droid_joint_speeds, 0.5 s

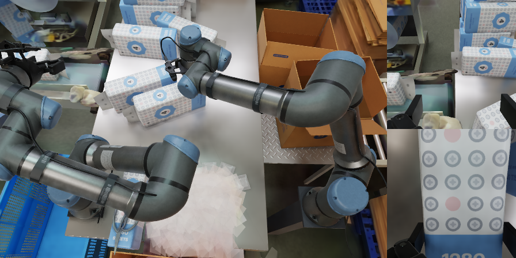R joints -31 -125 -74 -70 93 -56, 480 75 450, -3 5 -100, 92 40 0, 88. L joints -14 -30 -128 -90 34 65, 375 526 748, 85 -1 -52, -2 -100 -1, 88. Camera -201 27 1415, 44 2 -90, 3 -100 -1

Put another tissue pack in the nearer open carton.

[0.03, -0.02, 0.02, 0.05, 0.04, 0.03, 0.00, 0.00, 0.00, 0.00, 0.00, 0.00, 0.00, 0.00]
